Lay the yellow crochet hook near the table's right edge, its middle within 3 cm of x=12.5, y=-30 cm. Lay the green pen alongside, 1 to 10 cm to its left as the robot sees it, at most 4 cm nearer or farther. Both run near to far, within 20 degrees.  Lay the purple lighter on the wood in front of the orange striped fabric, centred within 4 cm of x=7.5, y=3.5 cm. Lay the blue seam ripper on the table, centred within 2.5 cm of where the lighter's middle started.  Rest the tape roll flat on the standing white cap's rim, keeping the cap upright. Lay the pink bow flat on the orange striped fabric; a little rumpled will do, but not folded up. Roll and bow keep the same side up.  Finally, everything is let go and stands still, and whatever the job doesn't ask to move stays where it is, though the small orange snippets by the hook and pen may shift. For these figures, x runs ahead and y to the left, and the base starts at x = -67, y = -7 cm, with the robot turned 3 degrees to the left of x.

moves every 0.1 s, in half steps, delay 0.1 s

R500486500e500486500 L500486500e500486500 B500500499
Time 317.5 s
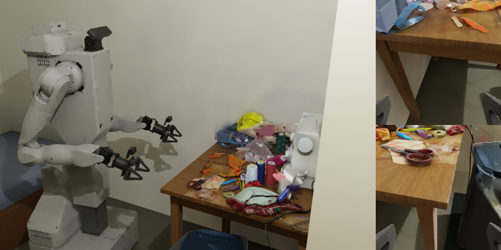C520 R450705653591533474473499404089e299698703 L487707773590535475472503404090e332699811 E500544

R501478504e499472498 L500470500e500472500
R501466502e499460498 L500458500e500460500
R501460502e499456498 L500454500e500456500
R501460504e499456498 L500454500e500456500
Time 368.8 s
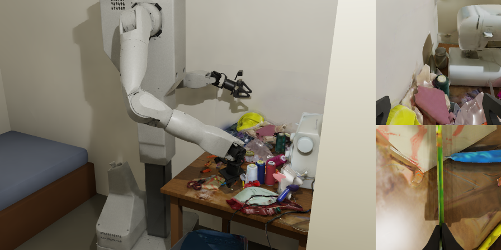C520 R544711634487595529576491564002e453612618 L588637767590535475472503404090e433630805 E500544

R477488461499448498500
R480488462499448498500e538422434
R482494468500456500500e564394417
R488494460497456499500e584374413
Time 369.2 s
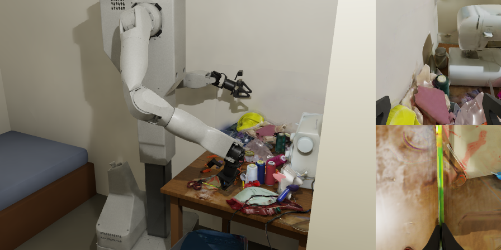C520 R538712633478594525554490583002e456606613 L588637767590535475472503404090e433630805 E500544

R495502451497466497500e579394432
R496514445497474497500e574414450
R494518445496480499500e564430463
R495520451496488499500e553446475
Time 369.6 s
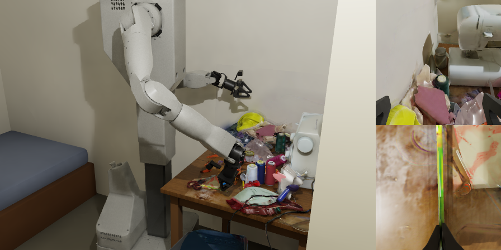C520 R538714631477595523544489589002e464598607 L588637767590535475472503404090e433630805 E500544

R503510461497494499500e541460483
R514500471e529474491
R517492480495500497514
R513492496499500498514
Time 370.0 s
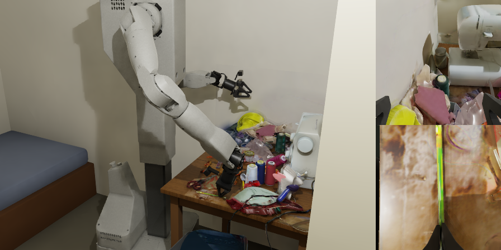C520 R537717624476595520542492590006e469593605 L588637767590535475472503404090e433630805 E500544

R503496503502498499510
R501496504
R501496504
hold
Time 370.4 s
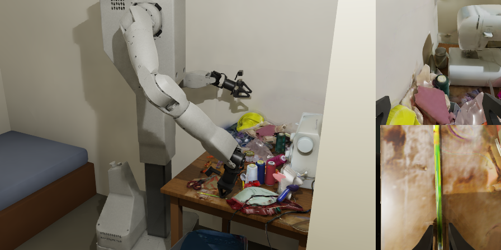C520 R537717625477595520541491591015e469592604 L588637767590535475472503404090e433630805 E500544

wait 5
R500480500
R500462500
R511460507499512496500
R521464502495522491500
R528480510497538484500
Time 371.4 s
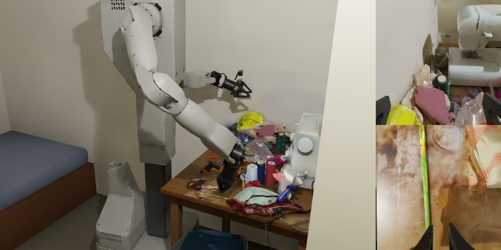C520 R539711628480596521547490588015e467590602 L588637767590535475472503404090e433630805 E500544

R525492520498548480500
R520500523496552480500
R510506524497552484500
R515506527497552484500
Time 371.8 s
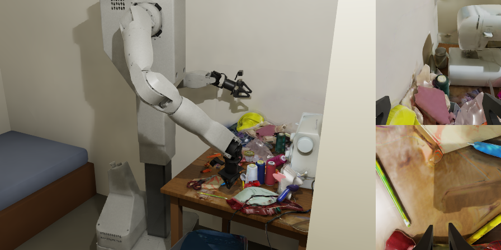C520 R547709633503597523573482566015e461590601 L588637767590535475472503404090e433630805 E500544

R521504527497552482500
R526500530498552480500
R525502532498552480500
R520504531499552482500
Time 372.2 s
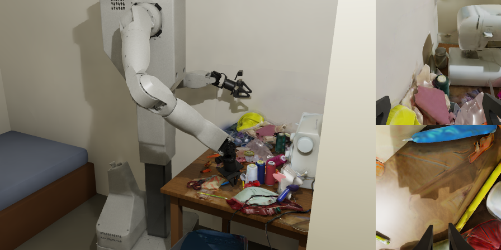C520 R554709637526595515589471534015e456593602 L588637767590535475472503404090e433630805 E500544

R520506531499552484500
R519506534499548484500
R520506538499546482500
R518514532498534488500
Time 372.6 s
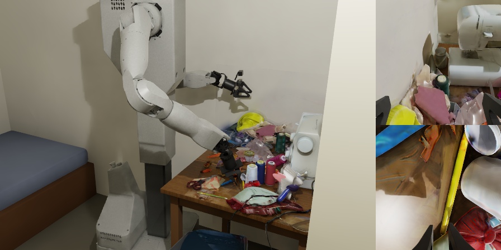C520 R560709641542591501591458501015e454599606 L588637767590535475472503404090e433630805 E500544

R513524527500522494500
R514524517501510497500
R515522500
R507514496e502514514
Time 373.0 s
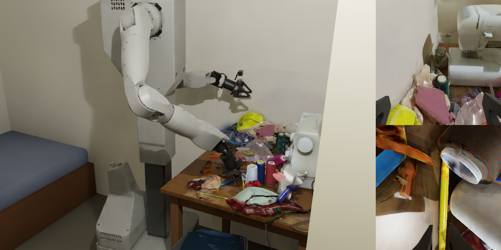C520 R562713647545590498589455493015e454605611 L588637767590535475472503404090e433630805 E500544

R502504493e496506508
hold
R494504500
R496502499
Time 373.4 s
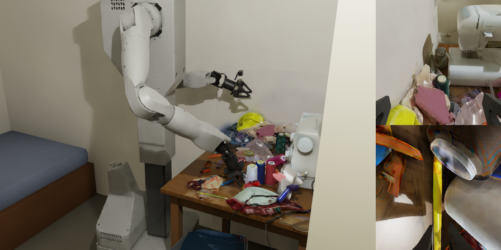C520 R564713645545589497589455492015e454606612 L588637767590535475472503404090e433630805 E500544

hold
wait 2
R501506497
R505514494
R506514498
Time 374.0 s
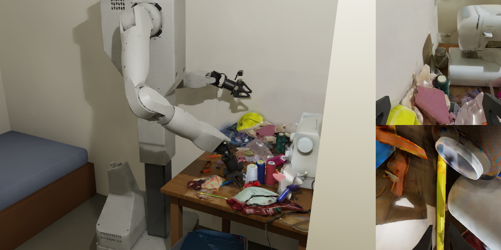C520 R564715644544590497589455492015e455606612 L588637767590535475472503404090e433630805 E500544

R508510504
R506506505
R504504505
R501502502500500500496
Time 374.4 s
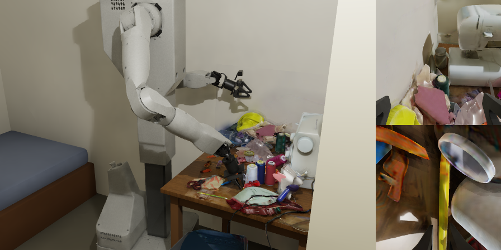C520 R564717644544590497589456492015e455607613 L588637767590535475472503404090e433630805 E500544

R501502502
R501502504500500500495
R501500504500500500495
R501500504500500500495
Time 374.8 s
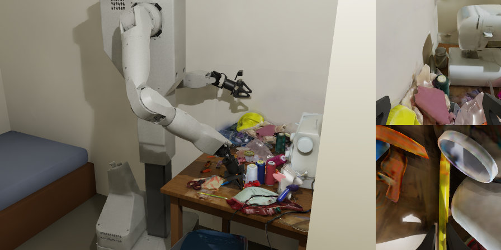C520 R565717644545589496589455492006e456607614 L588637767590535475472503404090e433630805 E500544

R499502504500500500495
R499502503500500500495
R499500503
R499500503500500500507
R490484503
R482468503
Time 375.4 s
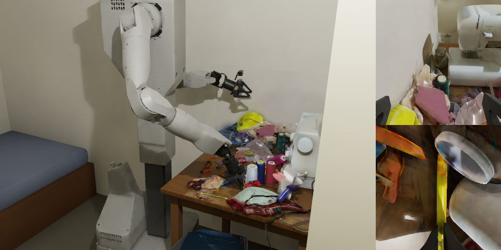C520 R565717644545589496589455492005e455607613 L588637767590535475472503404090e433630805 E500544

R476458503
R479452492
R490468486
R500482487
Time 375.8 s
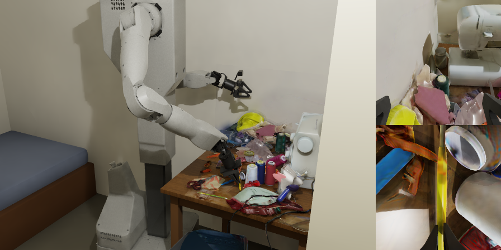C520 R560710646544590497589456493005e452604610 L588637767590535475472503404090e433630805 E500544

R502492493
R503492497
R503492497
R503494497
R503494497
R501496497
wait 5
R489496491500486500500
R476496482500474500500
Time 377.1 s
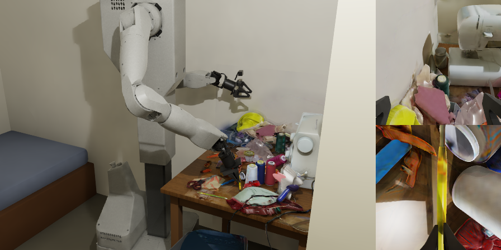C520 R560710646545589499589455494005e450602608 L588637767590535475472503404090e433630805 E500544

R457496463498458501500
R449494451498450501500
R447492445498448501500
R449492443498448501500
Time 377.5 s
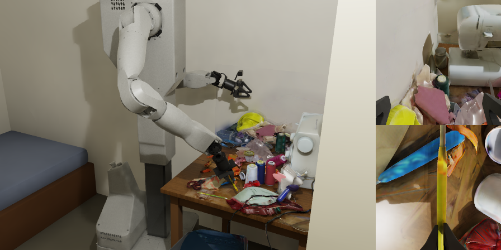C520 R550710641542589514586455525005e447595602 L588637767590535475472503404090e433630805 E500544

R452492448498446501500
R451492448497446499500
R451492448497448499500
R446494448498448501507
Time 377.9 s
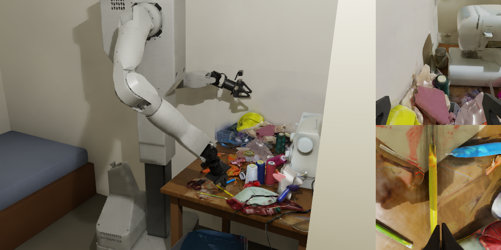C520 R539709633535589530569454556002e443587596 L588637767590535475472503404090e433630805 E500544

R449494449498448501500
R452494452498450501500
R462500459498460501507e494490495
R471506467499468503500e498498501
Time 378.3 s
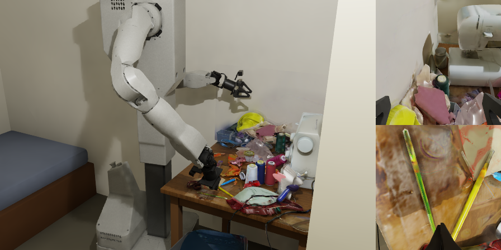C520 R529709625522589539544455578000e442583594 L588637767590535475472503404090e433630805 E500544

R480522483501484502500
R482536497499494503500
R492532507
R495524510
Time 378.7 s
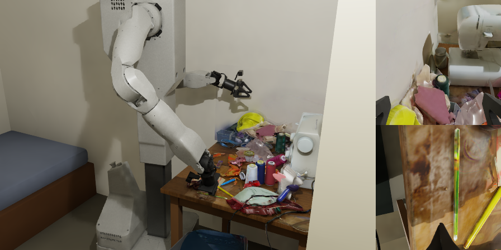C520 R527714621519590539539456581000e443584595 L588637767590535475472503404090e433630805 E500544

R498514507
R498510501
R497504499501500502522
R496502501501500502522
